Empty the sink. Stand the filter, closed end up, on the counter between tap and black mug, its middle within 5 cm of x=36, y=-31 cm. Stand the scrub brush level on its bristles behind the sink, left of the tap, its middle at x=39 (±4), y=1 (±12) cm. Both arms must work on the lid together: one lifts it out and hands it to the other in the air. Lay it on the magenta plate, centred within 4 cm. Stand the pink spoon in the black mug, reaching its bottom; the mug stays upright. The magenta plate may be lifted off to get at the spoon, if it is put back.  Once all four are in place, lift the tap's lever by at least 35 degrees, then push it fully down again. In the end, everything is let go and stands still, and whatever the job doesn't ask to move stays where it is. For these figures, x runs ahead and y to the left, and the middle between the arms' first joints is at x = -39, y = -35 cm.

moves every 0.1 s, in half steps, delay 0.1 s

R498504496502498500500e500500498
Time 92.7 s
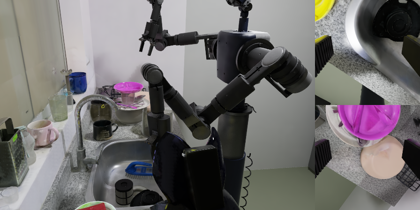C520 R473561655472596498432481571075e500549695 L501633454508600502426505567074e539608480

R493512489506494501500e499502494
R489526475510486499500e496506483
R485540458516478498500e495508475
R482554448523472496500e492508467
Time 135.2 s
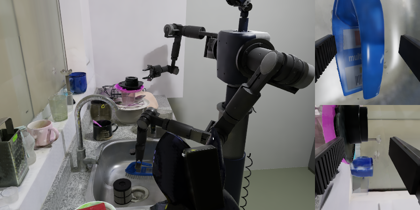C520 R469598681448495415503400504051e532526738 L470694542490591539510462592069e557624487

L500500500500500500490
L500500500500500500490
L500500500500500500490
L500500500500500500490
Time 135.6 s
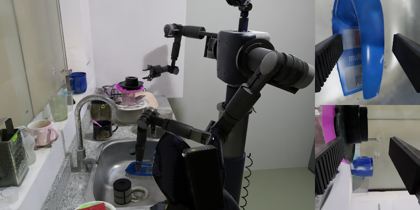C520 R469598681448495415503400504051e532526738 L470694542490591539510462592055e557624487

L500500500500500500490
L500500500500500500490
L500500500500500500490
L500500500500500500490
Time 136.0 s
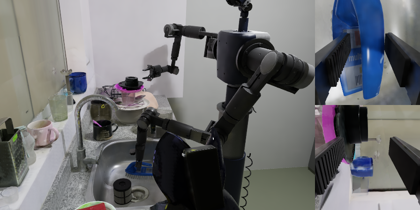C520 R469598681448495415503400504051e532526738 L470694542490591539510462592038e557624487

L500500500500500500490
L500500500500500500490
L500500498500500500490
L500500500500500500490
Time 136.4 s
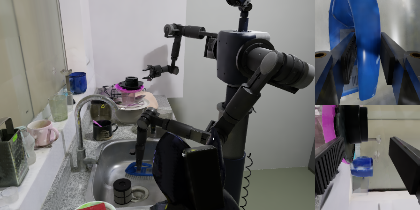C520 R469598681448495415503400504051e532526738 L470694542490591539510462592023e557624487

L500500500500500500490
L500500500500500500490
L500500500500500500495
L500500500500500500495
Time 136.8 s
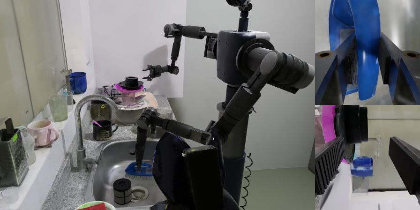C520 R469598681448495415503400504051e532526738 L470693542490591539510462592020e557624487

L497456490500496500495
L494414481500492500505
L481412456500482502500e485496456
L474426431500472502500e485500434
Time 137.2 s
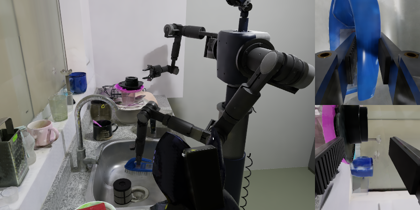C520 R469598681448495415503400504051e532526738 L469683540488591539505461592020e556623486

L474436411498470502500
L474436411500468502500
L473436414500468500500e488492446
L473438416500468500500e483488440
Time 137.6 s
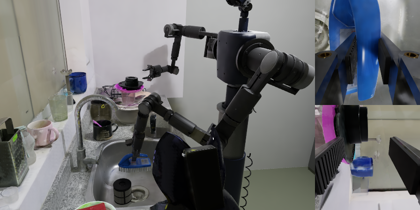C520 R469598681448495415503400504051e532526738 L464668523479591535483461590020e554623476

L470438406498468502500
L472436410500468502500
L471436414500468502500
L473434414500466502500e478478463
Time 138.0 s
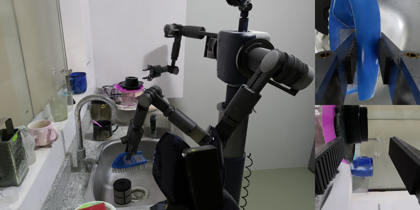C520 R469598681448495415503400504051e532526738 L459655505471591529462461584020e551620468

L473434416500468502500e474474461
L472434410498468502500
L483462450500482500500
L493488489
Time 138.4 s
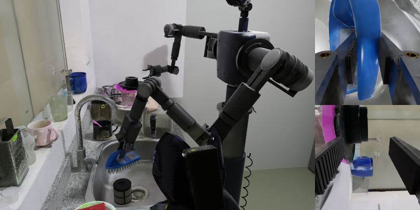C520 R469598681448495415503400504051e532526738 L454642488465591521443461573020e546616462

hold
hold
hold
L492500495500496500500e498498500
L473504487500486500500e488490499
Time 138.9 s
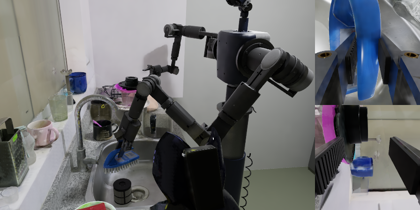C520 R469598681448495415503400504051e532526738 L453642487465591521442461572020e545614462

L447510474500474498500e476476497
L426512458498466496500e464464496
L414512444498458496500e458452495
L407512433500452498500e454446495
